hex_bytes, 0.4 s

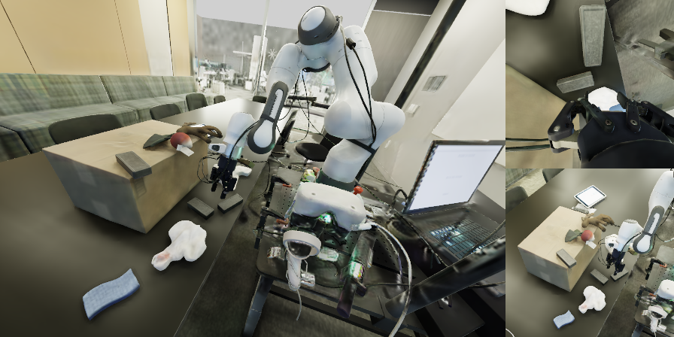R -78 469 514, -18 90 -39, 68 -16 -71, 69. Camera 595, 8 53 85, 99 -15 0

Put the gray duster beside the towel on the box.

C2A6756C77938077C7374
